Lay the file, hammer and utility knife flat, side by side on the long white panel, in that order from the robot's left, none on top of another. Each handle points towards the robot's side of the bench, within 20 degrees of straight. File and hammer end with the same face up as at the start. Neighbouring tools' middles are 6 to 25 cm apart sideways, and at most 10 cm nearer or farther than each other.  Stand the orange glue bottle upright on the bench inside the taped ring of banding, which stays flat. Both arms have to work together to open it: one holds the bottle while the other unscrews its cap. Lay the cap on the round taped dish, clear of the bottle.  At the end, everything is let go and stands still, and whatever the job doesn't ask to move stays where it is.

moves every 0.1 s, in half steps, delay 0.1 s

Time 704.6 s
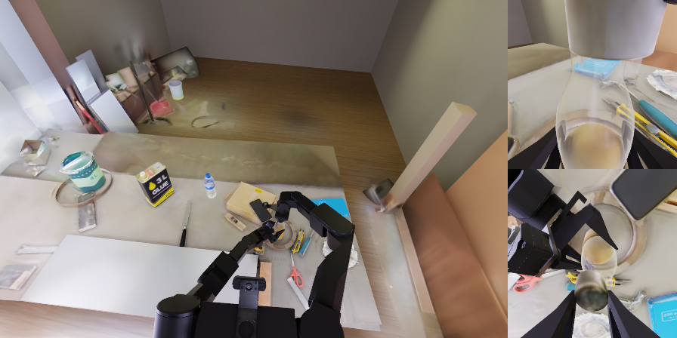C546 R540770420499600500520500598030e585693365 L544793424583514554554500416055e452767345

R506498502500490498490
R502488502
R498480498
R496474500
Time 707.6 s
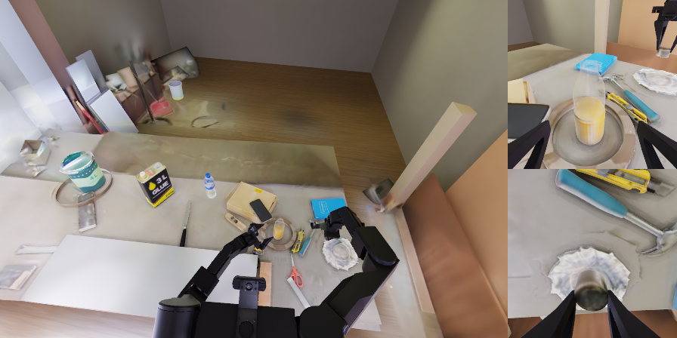C546 R608784400500600500511500599029e618700340 L524780410583515554554500416086e430775329

R606568471500508500490 L490496503
R585588475498508498490 L488498503
R551596481496506496490 L488498505
R525594486496504494490 L490498503
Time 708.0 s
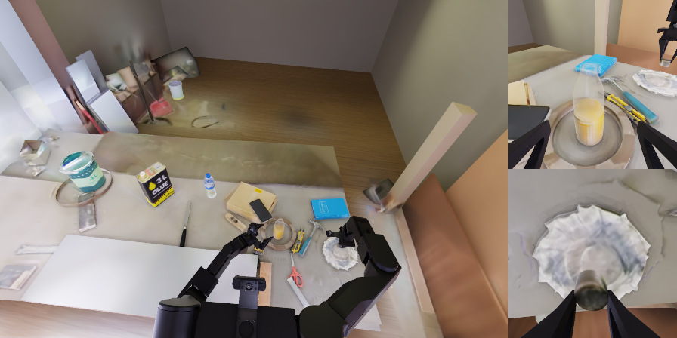C546 R625798396499600502515499599029e619706338 L523780410583515554555500416086e430776328

R506570496 L496498502
R508546494
R516530495
R516526495
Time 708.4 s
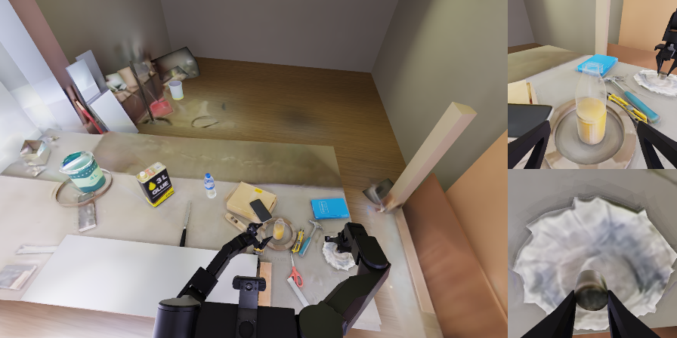C546 R624808397499600502515498599029e615711342 L523780410583515554555501416086e430775328

R510520493496500496527
R506512496498500496527
R506506498498500496523
R506506496498500498505
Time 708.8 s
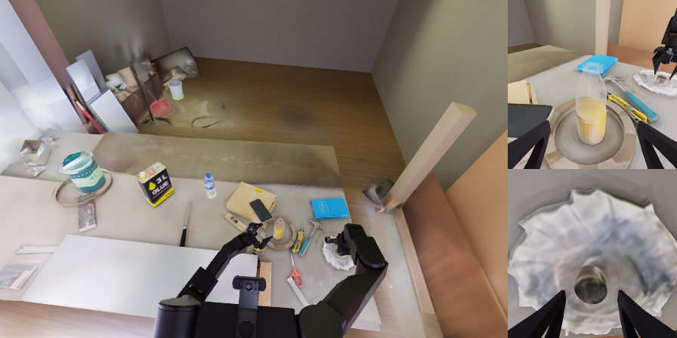C546 R625810396500600501515499599054e614712343 L523780410583515554555500416086e430775328

R506506498
R506506498
R504506496
R502504498
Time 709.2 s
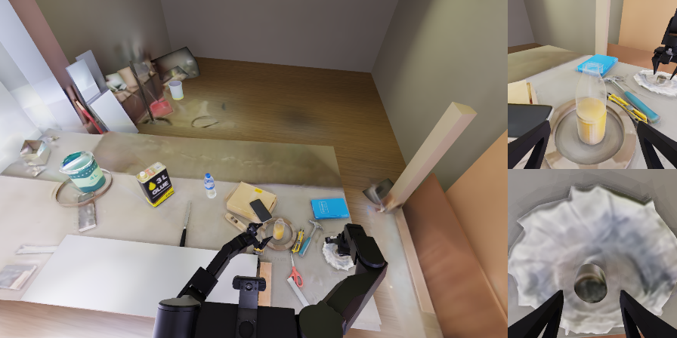C546 R625810396500600501515499599054e614713343 L523780410583515554555500416086e430775328

hold
hold
hold
hold
